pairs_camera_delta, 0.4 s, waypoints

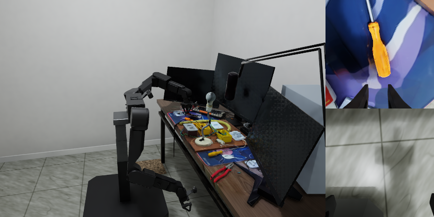R 170 669 1706, 37 84 39, 19 34 -92, 99. L 205 35 2081, 3 95 33, -68 25 -68, 20. Base. Camera 815, 0 -94 -34

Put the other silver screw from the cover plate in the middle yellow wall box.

R: position x=+0 y=+0 z=+0 | L: position x=-27 y=-8 z=+92 rotation rx=+0.8 ry=+4.8 rz=+2.4 grip=+1 | base forward=+0 left=+0 turn_left=+0.0
